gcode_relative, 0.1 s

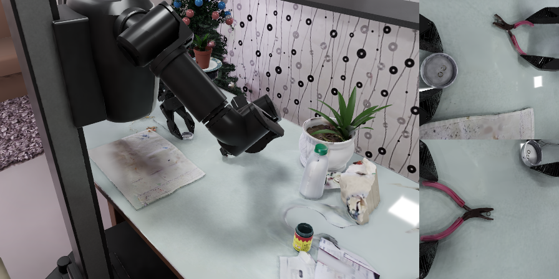R 387 -63 2, 5 57 -82, 100 -9 0, 79. L 294 126 12, 5 -70 -71, -100 -8 0, 48. Camera -358 -986 803, 48 70 -53, 82 -57 0

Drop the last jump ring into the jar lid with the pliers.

T1 G91 G1 X-0.1 Y-0.1 Z0.5 A0.0 B0.0 C0.0 S70.6
T2 G91 G1 X0.0 Y0.0 Z0.0 A0.0 B0.0 C0.0 S39.9
